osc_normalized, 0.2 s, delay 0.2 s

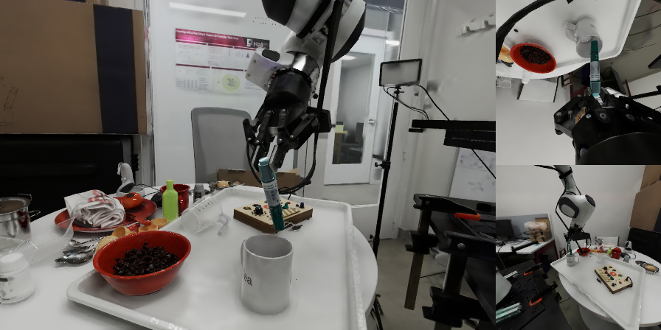R 464 125 238, 1 69 -72, -99 13 11, 21. Camera 338 484 307, 39 -90 -19, -92 -40 3

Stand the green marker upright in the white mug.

[-0.006, 0.008, -0.005, 0.015, -0.001, 0.009, 0.99]
